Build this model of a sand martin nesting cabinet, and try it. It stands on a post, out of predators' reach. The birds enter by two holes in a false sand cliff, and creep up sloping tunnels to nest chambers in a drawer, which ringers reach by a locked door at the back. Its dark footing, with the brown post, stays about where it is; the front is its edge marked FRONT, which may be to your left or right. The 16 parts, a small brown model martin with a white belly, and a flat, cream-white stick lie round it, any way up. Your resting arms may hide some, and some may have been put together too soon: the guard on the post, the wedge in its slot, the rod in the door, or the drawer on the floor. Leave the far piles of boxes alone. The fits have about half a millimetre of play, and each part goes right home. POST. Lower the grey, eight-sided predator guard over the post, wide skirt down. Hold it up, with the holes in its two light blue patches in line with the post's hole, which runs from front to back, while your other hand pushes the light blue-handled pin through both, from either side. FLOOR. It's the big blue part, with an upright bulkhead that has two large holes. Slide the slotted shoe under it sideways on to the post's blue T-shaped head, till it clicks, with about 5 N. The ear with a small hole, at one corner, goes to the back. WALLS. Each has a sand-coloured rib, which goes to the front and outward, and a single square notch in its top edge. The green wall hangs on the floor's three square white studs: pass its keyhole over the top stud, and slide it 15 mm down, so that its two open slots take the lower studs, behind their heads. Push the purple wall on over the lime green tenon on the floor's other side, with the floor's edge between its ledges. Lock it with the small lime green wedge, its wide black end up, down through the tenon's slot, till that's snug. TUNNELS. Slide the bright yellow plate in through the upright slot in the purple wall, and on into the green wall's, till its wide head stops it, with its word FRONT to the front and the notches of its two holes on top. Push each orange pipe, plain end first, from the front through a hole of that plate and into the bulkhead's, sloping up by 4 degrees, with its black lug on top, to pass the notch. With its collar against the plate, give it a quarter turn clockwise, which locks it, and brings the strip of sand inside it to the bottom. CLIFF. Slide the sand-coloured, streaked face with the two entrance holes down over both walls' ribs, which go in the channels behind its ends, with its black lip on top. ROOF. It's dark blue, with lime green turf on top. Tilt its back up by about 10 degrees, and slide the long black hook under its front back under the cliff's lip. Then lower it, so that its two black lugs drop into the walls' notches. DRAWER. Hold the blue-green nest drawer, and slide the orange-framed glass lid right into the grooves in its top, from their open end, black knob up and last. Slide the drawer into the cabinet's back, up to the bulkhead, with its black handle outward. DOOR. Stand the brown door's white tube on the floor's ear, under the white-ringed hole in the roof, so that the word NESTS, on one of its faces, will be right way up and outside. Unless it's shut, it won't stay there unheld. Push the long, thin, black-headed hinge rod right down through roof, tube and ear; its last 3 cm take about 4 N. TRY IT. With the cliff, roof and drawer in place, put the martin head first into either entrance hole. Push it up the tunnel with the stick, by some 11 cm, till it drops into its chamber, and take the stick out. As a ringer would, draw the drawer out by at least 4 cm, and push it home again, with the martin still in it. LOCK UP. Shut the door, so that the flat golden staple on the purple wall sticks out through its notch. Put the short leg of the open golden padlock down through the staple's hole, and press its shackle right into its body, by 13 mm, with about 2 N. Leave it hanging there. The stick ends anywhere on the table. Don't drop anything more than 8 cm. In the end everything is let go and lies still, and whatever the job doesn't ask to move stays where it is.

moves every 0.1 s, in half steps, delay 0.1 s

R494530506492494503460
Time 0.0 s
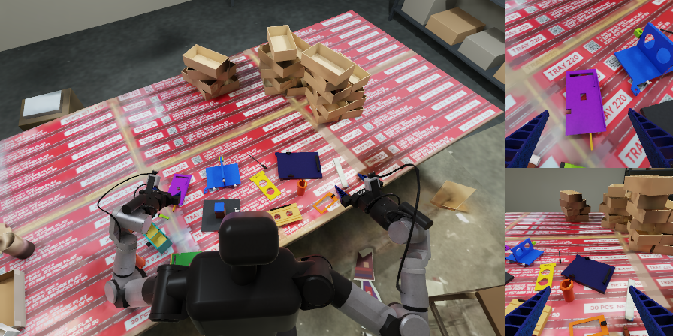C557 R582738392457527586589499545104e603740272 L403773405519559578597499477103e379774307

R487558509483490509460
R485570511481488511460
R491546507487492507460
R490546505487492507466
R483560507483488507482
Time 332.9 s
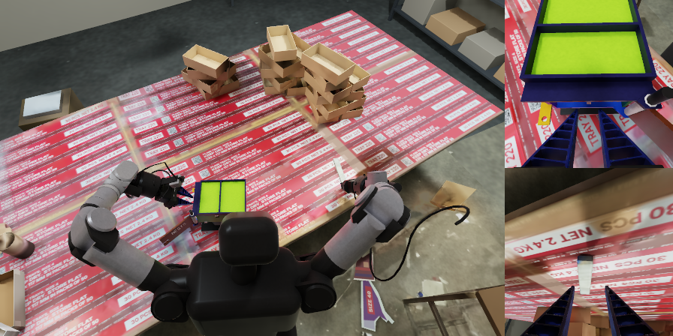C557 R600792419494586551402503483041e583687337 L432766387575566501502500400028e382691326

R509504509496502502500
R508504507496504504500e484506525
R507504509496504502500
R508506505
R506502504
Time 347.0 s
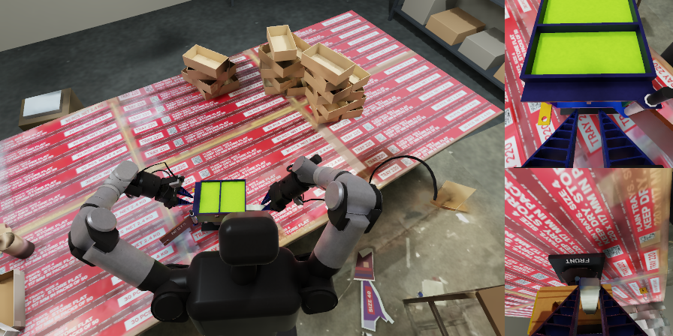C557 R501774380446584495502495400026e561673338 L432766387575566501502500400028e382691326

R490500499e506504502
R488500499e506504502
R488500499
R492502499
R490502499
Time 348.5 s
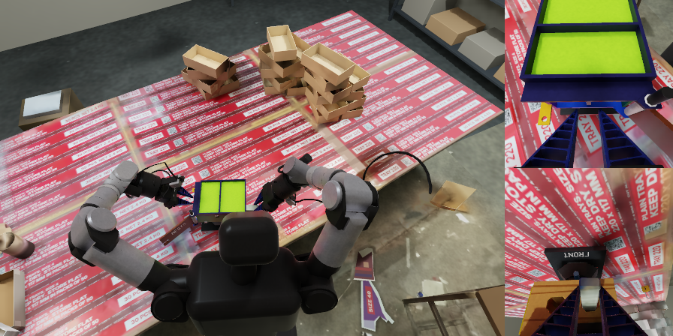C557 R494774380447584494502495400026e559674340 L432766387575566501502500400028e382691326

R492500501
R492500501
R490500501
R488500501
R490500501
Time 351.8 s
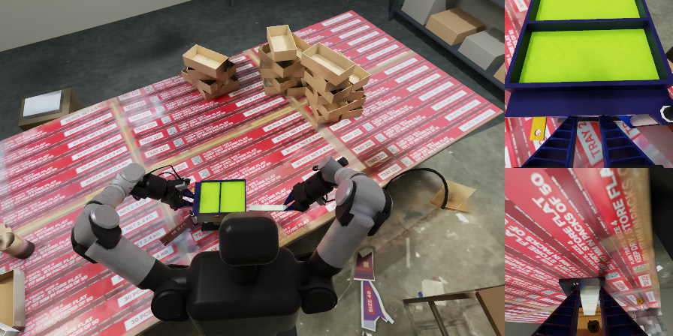C557 R526782383448585495502495400026e569678340 L437771387576565501501500400028e383692329

R531556522 L510506499
R529552520500500496490 L510506499
R525546518e492528533 L508506499
R519536513500500496490e488522527 L506504500
R514532507 L504502500500500500472
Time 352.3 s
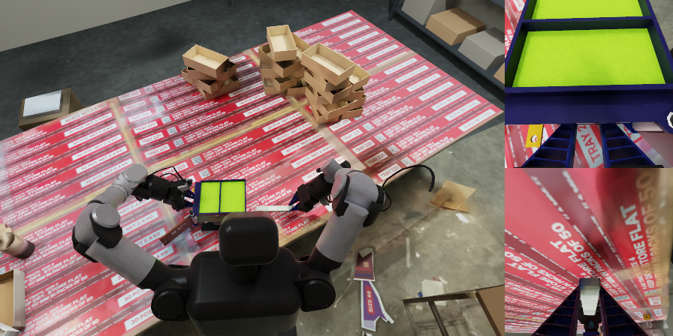C557 R533795388450587495502496400026e569686349 L439772387576565501501500400028e383692329

R508526505 L502500500500500500472
R504518502 L502500498500500500486
R502514502 L502500500500500500494
R502514502 L500500500500500500494
R500514502 L500500500500500500494
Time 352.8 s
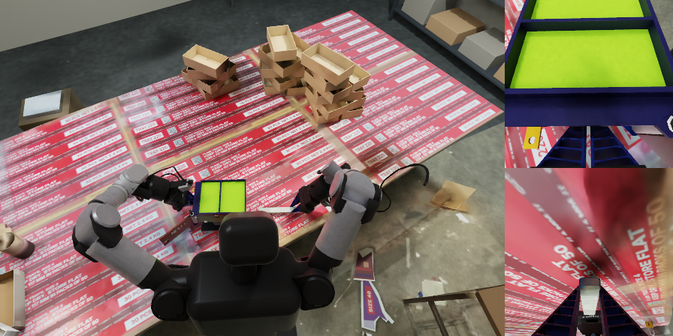C557 R535800389452587495502495400026e569690352 L439773387576565501501500400007e384692329

R500508502
R500506500
R500508500
R498510500
R498510502
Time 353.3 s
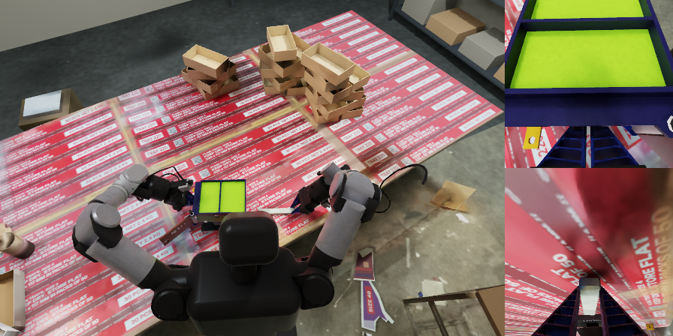C557 R535803389452587495502495400026e569692353 L439773387576565501501500400007e384692329

R498506500
hold
hold
hold
R500500500500500500521 L496500500
R500500500500500500521 L492500499
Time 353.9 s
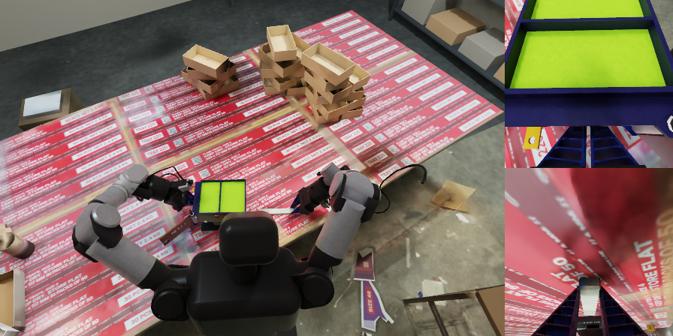C557 R535804390451587495502495400027e569692353 L439773387576565501501500400007e384692329

R500500500500500500517 L488500501
L490500501
R500496500 L492500499
R500492500 L492500499
R500488498 L494500502
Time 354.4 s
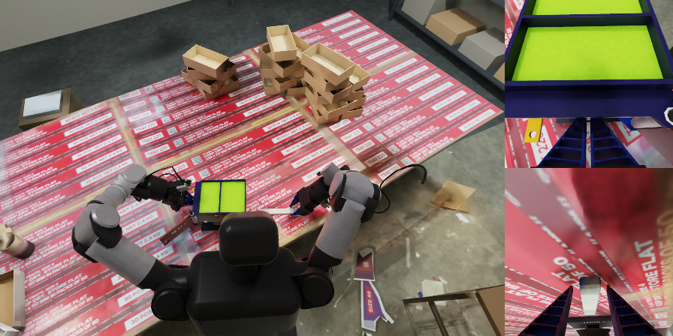C557 R535803390452587495502496400046e569692353 L437773387576565501501500400007e383693329

R500488498 L494500502
R500488498 L494500500
R500488498 L494500500
R500488498 L494500500
R500490498 L494500500
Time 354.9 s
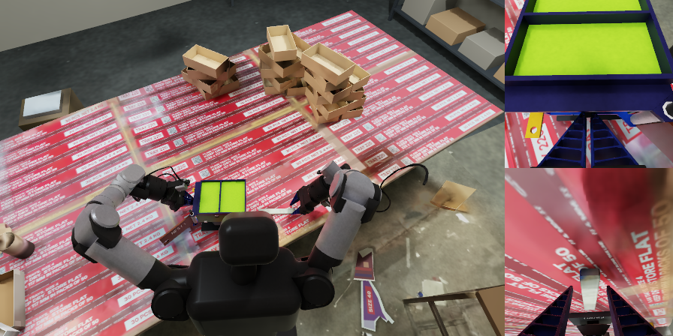C557 R535801390452587495502496400046e569690352 L436772387576565501501500400007e383693329

R502492498 L494500500
R502490498 L492500501
R500488498 L490500501
R500488500 L488500501
R500490498 L490500499
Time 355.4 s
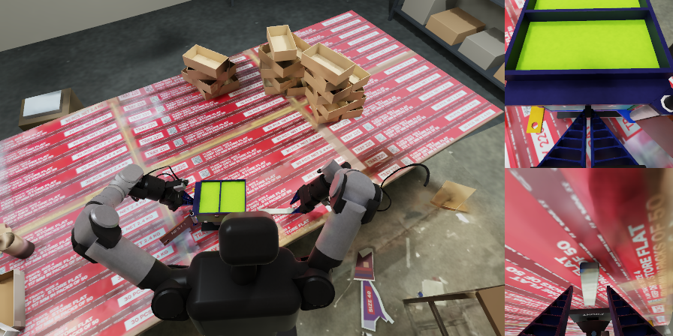C557 R535798390452587495502496400046e569689351 L435772387576565500501500400007e383693329

R502490498 L490500499
R502490498 L488500501
R500488498 L488500501
R500488498 L490500501
R500490498 L490500501
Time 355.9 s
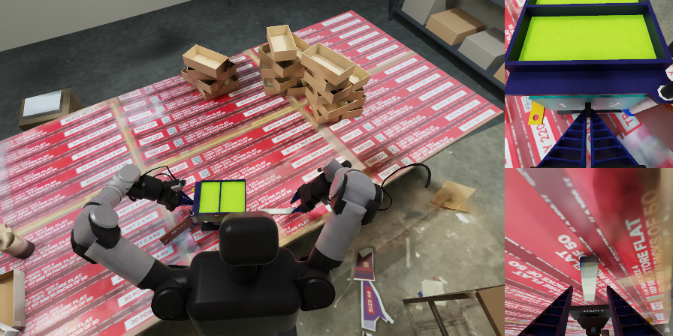C557 R535796390452587495502496400046e568687350 L432772387576565500501500400007e382694329

R502490498 L488500499
R502488498 L488500499
R500490500 L488500501
R500490500 L490500501
R502488498 L490500501
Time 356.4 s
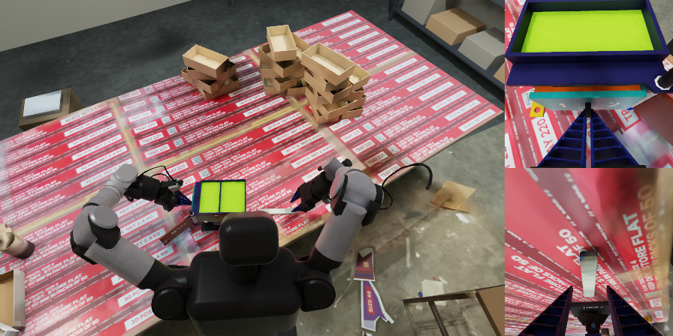C557 R535794390451587495502496400046e568686349 L430772387576565501501500400007e381694328

R502488498 L488500501
R500490498 L488500501
R500490498 L490500501
R500488498 L490500499
R500488498 L488500501
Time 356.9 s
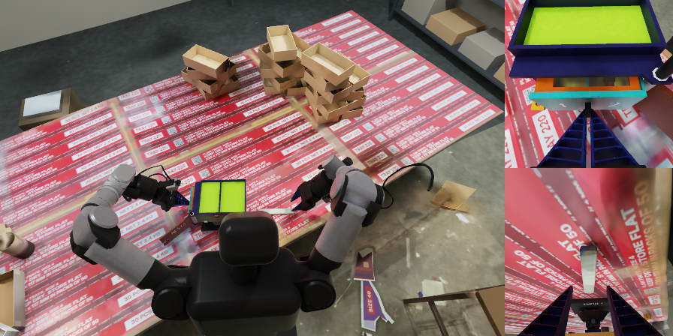C557 R535791390451587495502496400046e568685348 L427772387576565501501500400007e381695328

R500490498 L488500501
R502496498 L494500500
hold
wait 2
L504500500
L508500501
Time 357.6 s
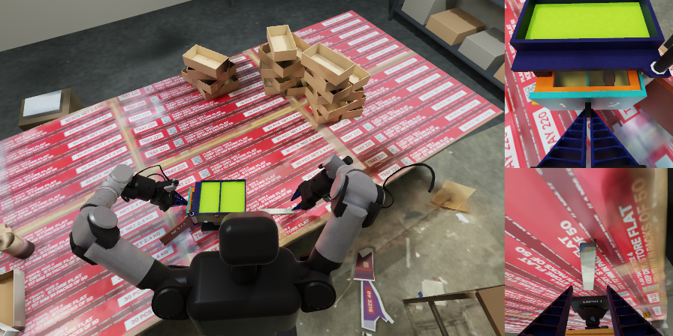C557 R535789390451587495502496400046e568684347 L426772387576565501501500400007e381695328

L510500501
L508500501
L510500501
L512500499
L514500499
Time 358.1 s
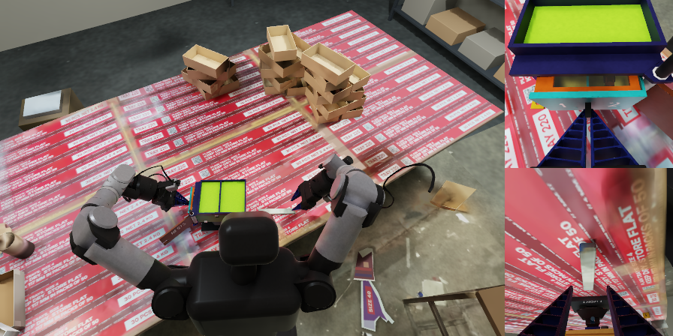C557 R535789390451587495502495400046e568684347 L428773387576565501501500400007e381695328

L510500501
L508500501
L510498501
L512500499
L510500501
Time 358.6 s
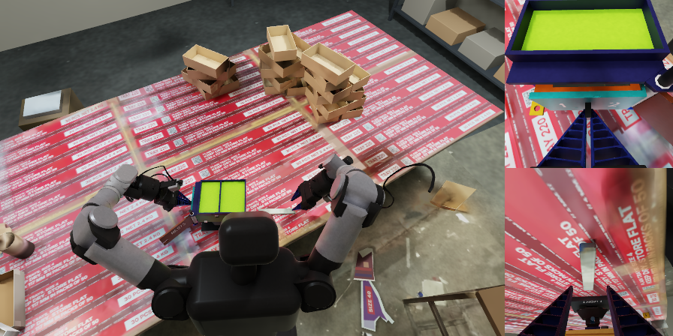C557 R535789390451587495502495400046e568684347 L430773387576565501501500400007e381695328

L510500501
L512498501
L514500499
L510500501
L510500501
